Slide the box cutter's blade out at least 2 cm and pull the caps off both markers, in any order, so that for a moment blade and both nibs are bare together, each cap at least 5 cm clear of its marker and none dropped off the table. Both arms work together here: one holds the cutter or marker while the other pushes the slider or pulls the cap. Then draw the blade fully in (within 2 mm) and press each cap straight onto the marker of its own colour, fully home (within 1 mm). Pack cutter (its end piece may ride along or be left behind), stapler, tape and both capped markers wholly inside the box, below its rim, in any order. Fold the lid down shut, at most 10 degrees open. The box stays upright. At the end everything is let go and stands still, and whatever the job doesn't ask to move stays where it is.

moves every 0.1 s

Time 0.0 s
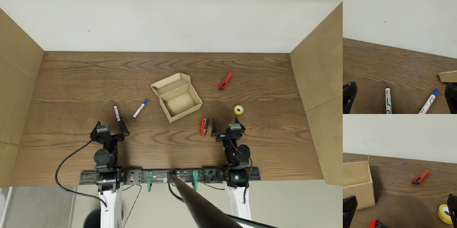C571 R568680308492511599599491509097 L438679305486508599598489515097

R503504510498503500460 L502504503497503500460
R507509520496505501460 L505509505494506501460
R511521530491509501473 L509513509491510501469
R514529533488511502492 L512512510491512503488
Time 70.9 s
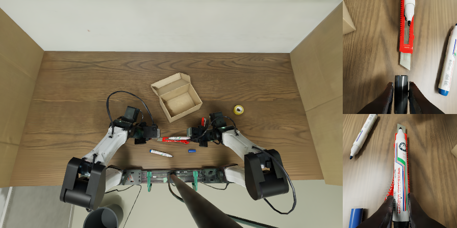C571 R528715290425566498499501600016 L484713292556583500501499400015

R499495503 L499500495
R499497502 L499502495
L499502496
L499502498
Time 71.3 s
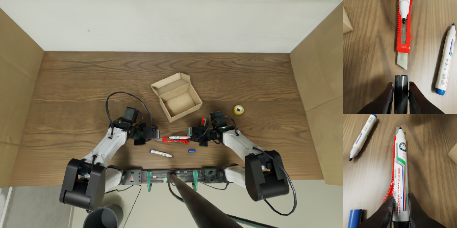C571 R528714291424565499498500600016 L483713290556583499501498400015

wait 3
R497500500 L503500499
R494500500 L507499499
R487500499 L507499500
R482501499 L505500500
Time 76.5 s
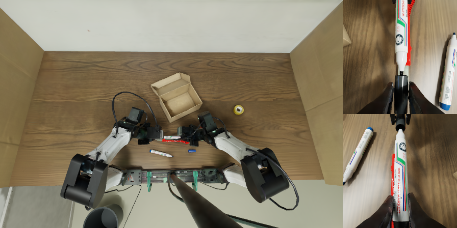C571 R516714291425566499500501600016 L489714291559581498497500400015

L507500500
L508500500
L508500500
L508500500
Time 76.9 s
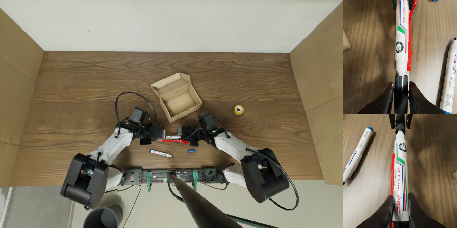C571 R517714291425566499500501600016 L491714291559581499498499400015

L508500500
L506500500
L503499500
L502499500
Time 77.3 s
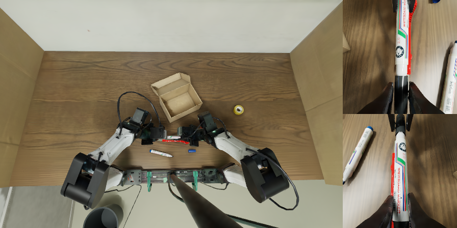C571 R517714291425566499500501600016 L492714291558581499499499400015

L502499501
L502499501
L502499501
L502499501
L501499501
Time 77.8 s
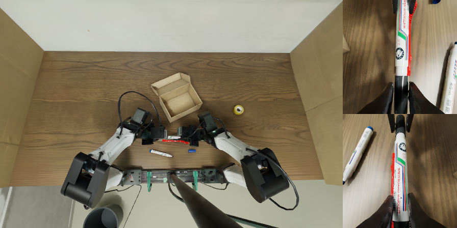C571 R517714291425566499500501600016 L493714291558581498499498400015

hold
R496496499500499503490 L510495499500501497490
R493492498500497505490 L519492498500503495490
R490489496500496506490 L522488496500504492490
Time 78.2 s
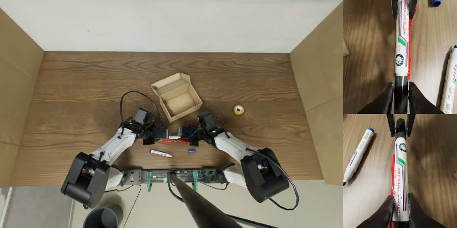C571 R516714291424565499499501600016 L494714291558582498499498400015

R487487495500495507490 L524485494499505489490
R485484494499494509490 L526482493499507487490
R483482493500493510490 L528479492498508485490
R482481493500492510490 L528478491498508485490
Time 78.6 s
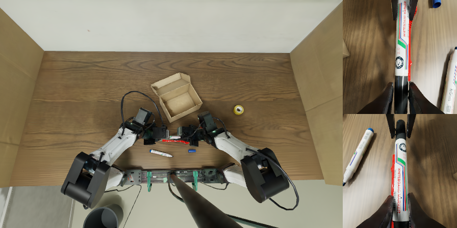C571 R516714291424565499499501600016 L495714291558582498499499400015

R482480492499492511490 L529477491498508484490
R482480493499492511490 L529477491498508484490
R482480493500492511490 L529477491498508484490
R482480493500492511490 L529477491498508484490
R482480493500492511490 L529477491498508484490
R482480493500492511490 L529477491498508484490
R482480493500492511490 L529477491498508484490
R486486495500494508490 L522484494499506488490
R490490497500496506490 L516489496499504492490
R491491497500496505490 L515490496499504492490
R494494498500498503490 L511493498500503494490
R496496499500499502490 L507496499500502496490
R498498500500499501490 L504498499500501498490
R500499500500500500490 L502499500500500499490
R501500501 L500501501500500500490
R502501501500501499490 L498502501501499501490
R503503502 L497504502
R502501501 L499502501
R500500500 L501501500500500500490
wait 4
R501501500500500500530
R501501500499500500530
R501501500499500500522
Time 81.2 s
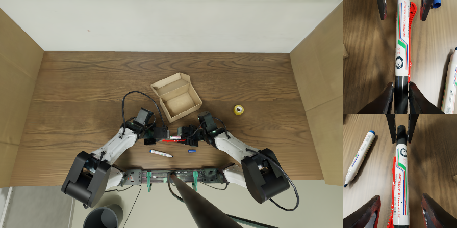C571 R516713291423564499499501600044 L496714291558582498499498400015

R502504501
R503499502502501499500
R503494502505501500500
R503483501510501502500
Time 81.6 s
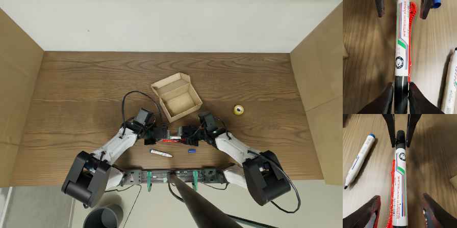C571 R516711291422563500499499600044 L496714291558582498499498400015

R504477499512501503500
R513484486510498503500 L494500501
R522494473506495502500 L489500501
R523502470504493502500 L488499500
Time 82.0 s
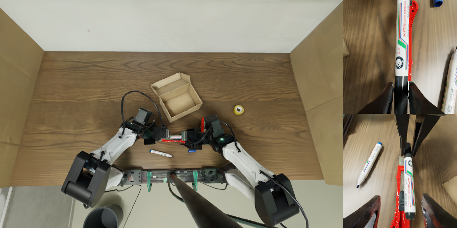C571 R519703286419559504497488599044 L494714291557582498500498400015

R524502472506492503500 L496492504502500500490
R525502470506491504500 L506484509504500500490
R523503472506491504500 L510480512505500500490
R515510490506495504500 L518474517506498501490
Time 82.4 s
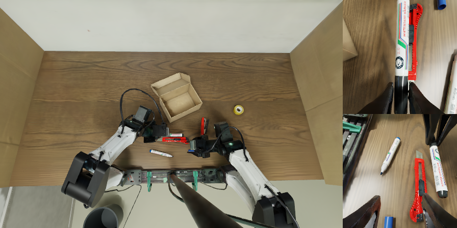C571 R526703277418557500492488599044 L495712293557582500501500400015

R509519505504500503500 L524472518505496502490
R506524508499503501500 L524474518505495503490
R494523511495504502500 L521473520504491504490
R482518516495505503500 L518474521502489506490
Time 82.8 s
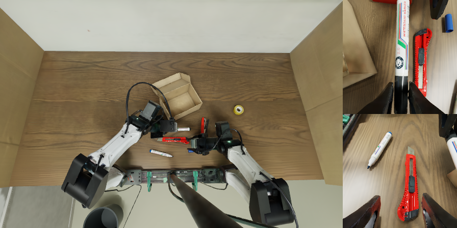C571 R526708284415552506493477597044 L504702300556583507503506400015

R478515513491506503500 L516477521501488507490
R478519508485507501500 L513477525501486508490
R478523510483508500500 L509477528501484509490
R482524510484508498500 L507478529502485508490
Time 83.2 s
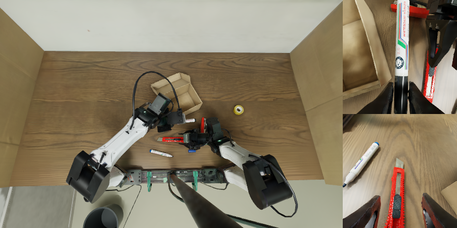C571 R516710289412547506495479598044 L510693307549586514514508401015

R492527505483508495500 L505482535502485507490
R499526504485507494500 L502488537502487507490
R501523506489505494500 L501492536501488507490
R501515507493504496500 L498496525501492505490
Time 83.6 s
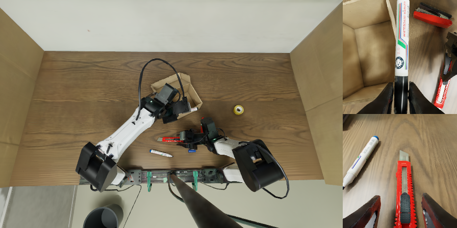C571 R515717288414550502499494600044 L512689316543588520524510403015

R501509507497503497500 L496497522501493504490
R501506506499502498500 L495499521501494504490
R501505505500502498500 L494499523501494504490
R501505505500502498500 L493500521501494504490
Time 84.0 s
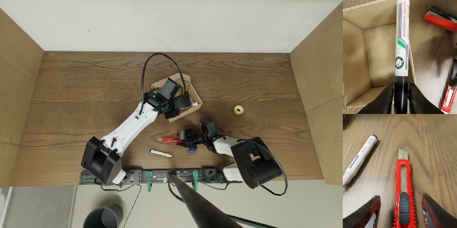C571 R514718289414551502499496600044 L513688322540589522528512405015

R501505504500502497500 L493500518501495503490
R502505504 L493500516501495503490
R501503503 L493500515500496503490
R501502501 L493500515500496503490
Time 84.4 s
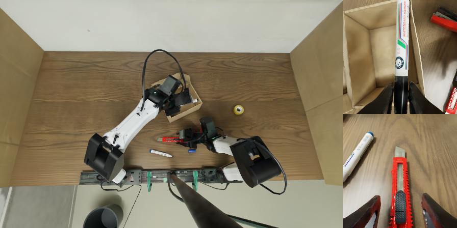C571 R515718290415552503501496600044 L513687325539589524530512405015

L494500515500496503490
L494501513500496503490
L493501510500497503490
L493502507500497502490
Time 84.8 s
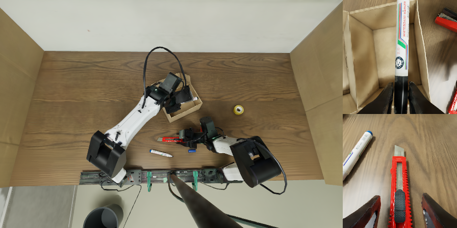C571 R515719290415553503501496600044 L513687328538589524531512406015

L493501506500497502490
L493501506500497502490
L493501506500498502490
L494501505
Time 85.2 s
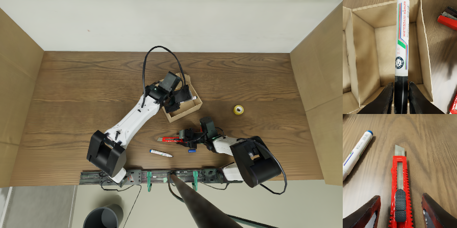C571 R515719290415553503501496600044 L513687329537590525532512406015

L497501503
hold
hold
hold
hold
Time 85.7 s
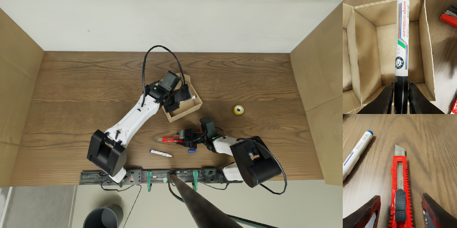C571 R515719290415553503501496600044 L512687330536590525533513406015

R500501500499500500477 L502503500
R500503500499500500477 L504506500499499501490
R500505500498500500488 L505518499496499503490
R500506501497500500500 L507528499494499504490
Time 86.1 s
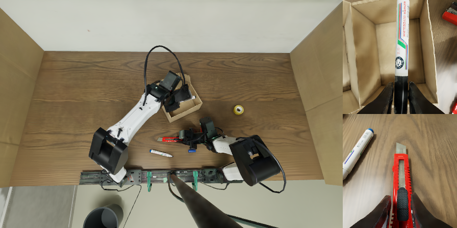C571 R515720289416554502501498600022 L512691330534591523534511406015

R499505502497500500500 L506538498492499505490
R499504503 L506540498491499505490
R499503502499500500500 L506527498494500503490
R500502501 L508521499496500502490
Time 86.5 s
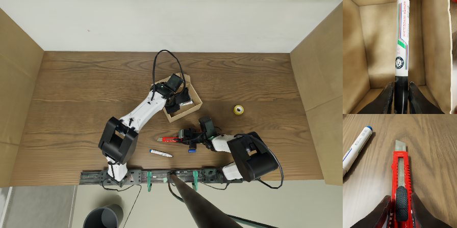C571 R515721290416554501501500600022 L511703330527595514534504406015

R501503500 L509517500497500502490
R501504500499500499500 L510518500497500502490
R501504500 L509517498497501502490
R501504500 L509514496497501501490
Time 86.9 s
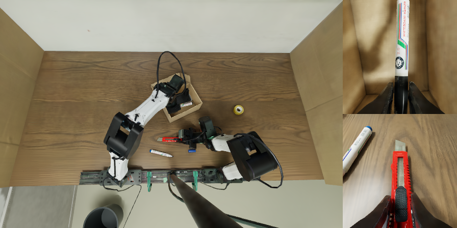C571 R515721290416554501501500600022 L512709331524596511535502406015

R502503500 L508510497498501501490
R502503500 L508509496
R502503500 L508509496498501501490
R502503499 L508510495
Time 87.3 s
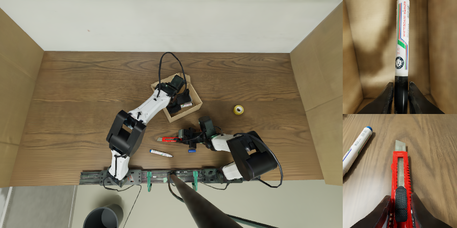C571 R514721290416554500500501600022 L513712332523597509535500406015

R502503499 L507510496498501501490
R502503499 L507510495
R502503499 L507507496
R501503499 L506503496
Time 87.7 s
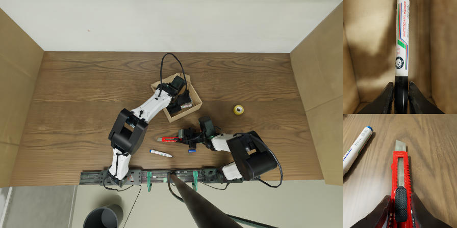C571 R514721290416554500500500600022 L513714331522597507535499406015

R501503499 L507501496
R501503499 L507501496
R502503499 L507501496
R502503499 L507501496
R501503499 L506501497
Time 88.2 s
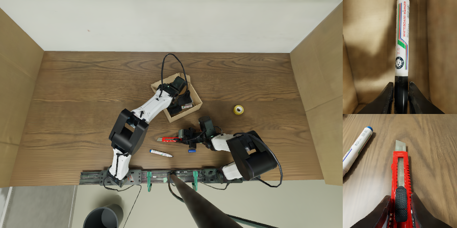C571 R514721290416554500500500600022 L514714331522597507534499406015

R501502499 L503501498
R501502499
R501502499
R501502499
R501502499
R501502499 L499502499
R501502499 L499501499
R502502499 L499501499
R502502499 L499502498
R501502499 L499502498
R501502499 L499501498
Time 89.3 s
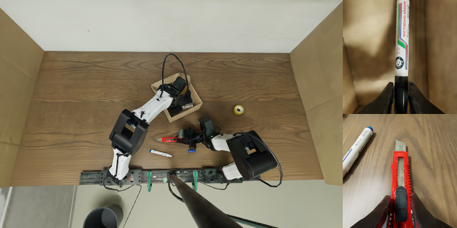C571 R514721290416554500500501600022 L515714331523597508534499406015

R501502499 L499501499499500501515
R501502499 L500500499499500501515
R501502499 L500500500499500500512
R502502499
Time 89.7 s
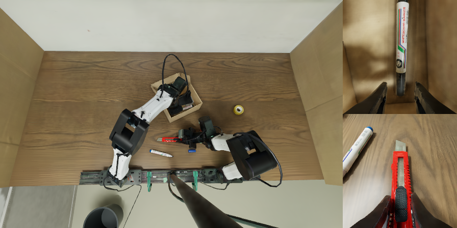C571 R514721290416554500500501600022 L514714331523597507534499406029

R502502499 L500492500501500499500
R501502499 L500485500502500498500
R501502499 L500472500505500496500
R501502499 L500459500508500494500
R501502499 L500444500511500492500
R501502499 L501436500513500491500
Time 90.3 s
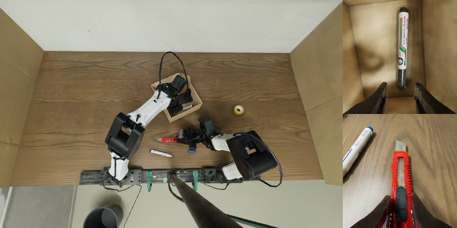C571 R514721290416554500500501600022 L515706331527595513534504406029

R502502499 L492443491513502490500
R502502499 L483454480513504489500
R501502499 L475471470511507489500
R501502499 L472482466510509489500
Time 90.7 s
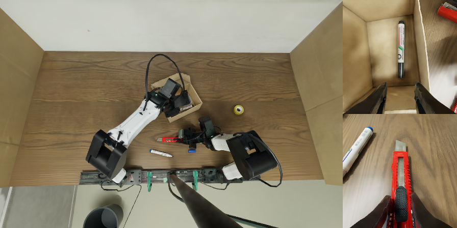C571 R514721290416554500500501600022 L512695326536590524532512406029

R501502499 L472490469508509490500
R501502499 L477498467504511490500
R502502499 L482503464502513489500
R502502499 L486505465501513489500
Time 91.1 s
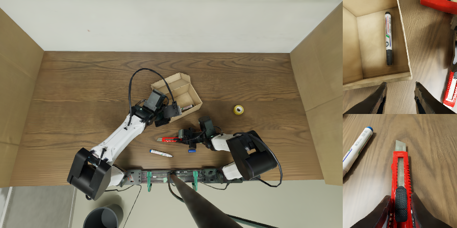C571 R514721290416554500500501600022 L504696316546585525526514405029

R501502499 L491508464500514489500
R501502499 L495511464499515489500
R501502499 L497513466498514490500
R501502499 L498516467500513490500
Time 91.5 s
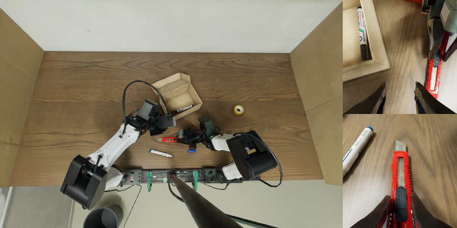C571 R514721290416554500500501600022 L501703303557581515515509401029

R502502499 L499517468502513490500
R502502499 L497517469503512491500
R501502499 L498519472502511492500
R501502499 L498519476502509493500
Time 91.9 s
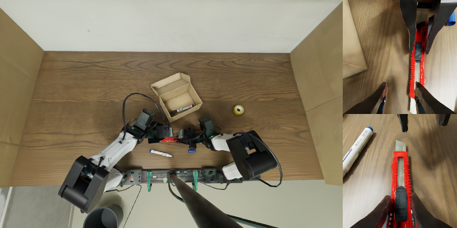C571 R514721290416554500500501600022 L501712295564576511505510401029

R501502499 L498518479501508495500
R502502499 L498513484500506496500
R502502499 L499513490497505499500
R501502499 L500514493495503500500
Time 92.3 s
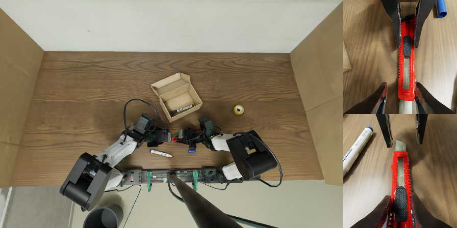C571 R514721290416554500500501600022 L500717291565575507501508400029

R501502499 L500514495494502501500
R501502499 L501506498497502500500
R501502499 L502503499498502499500
R501502499 L503502501498502499500
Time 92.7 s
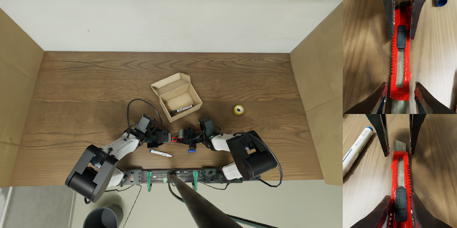C571 R514721290416554500500501600022 L499722289563578503501503400029

R502502499 L503503502498502499500
R502502499 L504502503498502499500
R502502499 L504502503498502499500
R501502499 L504500504
